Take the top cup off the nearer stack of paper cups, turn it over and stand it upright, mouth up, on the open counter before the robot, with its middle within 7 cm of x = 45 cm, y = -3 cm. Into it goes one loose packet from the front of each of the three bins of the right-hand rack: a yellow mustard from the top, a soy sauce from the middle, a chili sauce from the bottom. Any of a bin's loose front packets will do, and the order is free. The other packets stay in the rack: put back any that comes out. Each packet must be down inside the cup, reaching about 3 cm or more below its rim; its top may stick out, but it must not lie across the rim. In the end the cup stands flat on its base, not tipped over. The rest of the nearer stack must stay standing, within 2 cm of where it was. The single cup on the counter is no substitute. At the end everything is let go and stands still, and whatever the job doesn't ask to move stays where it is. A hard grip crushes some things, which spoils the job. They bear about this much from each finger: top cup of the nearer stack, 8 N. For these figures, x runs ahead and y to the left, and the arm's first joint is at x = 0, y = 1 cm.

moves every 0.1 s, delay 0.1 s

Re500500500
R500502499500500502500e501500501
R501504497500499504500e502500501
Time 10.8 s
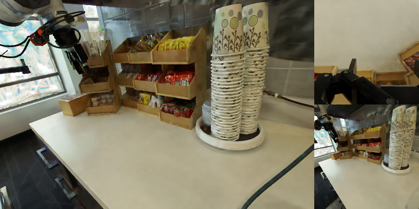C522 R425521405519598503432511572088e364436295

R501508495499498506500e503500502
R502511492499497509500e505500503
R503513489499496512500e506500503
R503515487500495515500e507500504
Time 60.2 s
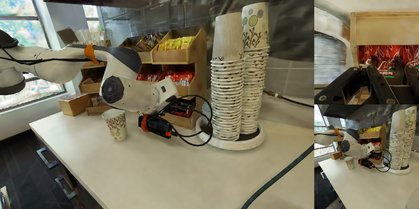C522 R521564393558550564426500567033e372497374

R469468483498495501490e479461486
R460473474491495508490
R454479467488496513490
R442476471485497518490
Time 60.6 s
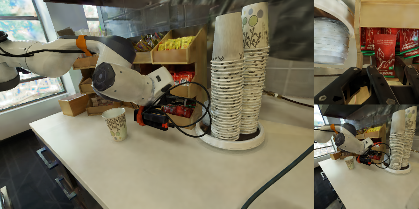C522 R518556389557554562425504566033e367492372

R433469476484498519490
R420453488484499519490
R408450496484500520490
R398463496491500515490
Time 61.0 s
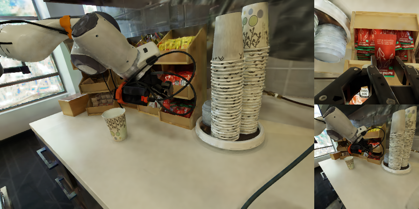C522 R503543385548573549425506565031e354485367

R394478491497501510470
R393500481506501503480
R394515472510501497490
R500500500500500500500
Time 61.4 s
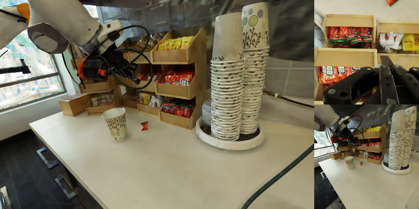C522 R476530390544575549424502565002e330482356

R500500500500500500500
R523497501498500502500
R524503496498500505500
R512513491498500507500
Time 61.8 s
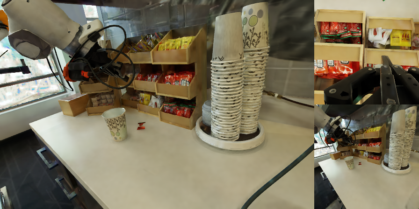C522 R471526393549571551424505565000e320488351

R500519490499498507500e512481499
R493521492499498507500e505481494
R491520492499497507500
R491517492499497506500
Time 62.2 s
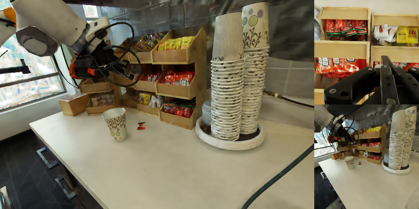C522 R474527392547572550425503566000e324486354

R493512492499498504500
R494507494
R496503496
R498500498
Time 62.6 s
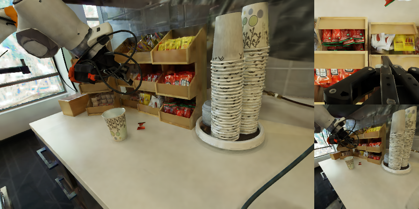C522 R472531390543575551424500565000e325483353

R500497499
R501496499
R502496499
R502497499
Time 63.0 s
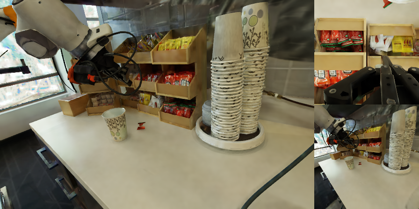C522 R472531390543574551423500564000e325482352

R501498499
hold
hold
hold
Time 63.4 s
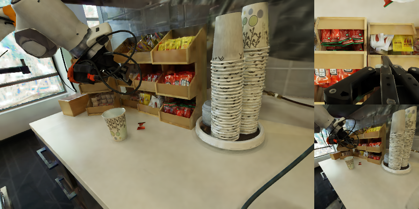C522 R472530390543574551423500564000e325482352

hold
hold
hold
hold
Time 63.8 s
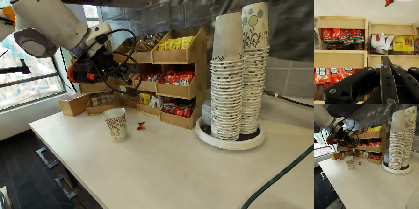C522 R472530390544574551424501564000e324483352

hold
hold
R501505501499504504540
R502509502498507507540
R504518505494516515540
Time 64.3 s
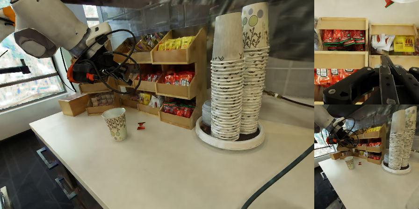C522 R472530389544575549425501566007e325483353

R507526510491523522540
R511531514488529527540
R515534516487532530540
R518534516487533531540
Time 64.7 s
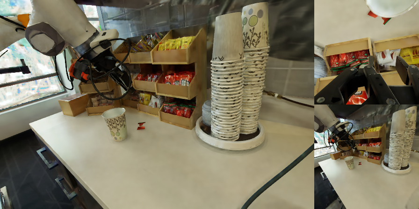C522 R471538390536588532442494581044e329484356

R519533516488534531532
R518530517489532530523
R516527519490530529514
R513528519493525524500
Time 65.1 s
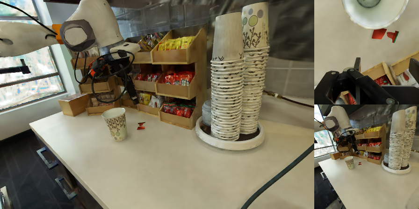C522 R474551390515599509476495597079e345486366

R510529520495520520500
R506533518498512513500
R502535517500506508500
R500528516501502504500
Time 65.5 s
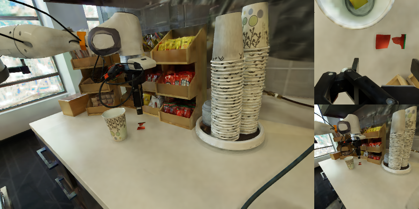C522 R477563391497600500497500600081e360488370

R500521517
R504509518504500499500
R508502517504500498500
R509497516504500498500
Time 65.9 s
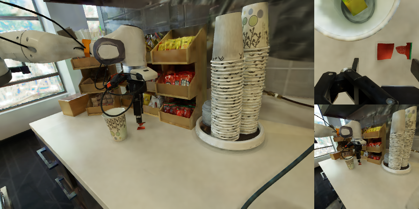C522 R475571392493600498498501600081e362490371

R509496515504500498500
R509496515504500498500
R509496515504500498500
R507496514503500498500
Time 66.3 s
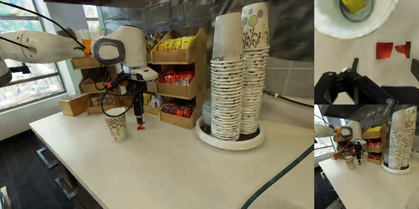C522 R476571393494600500498500600081e363490371

R505498510
R502499506
R500500503
hold
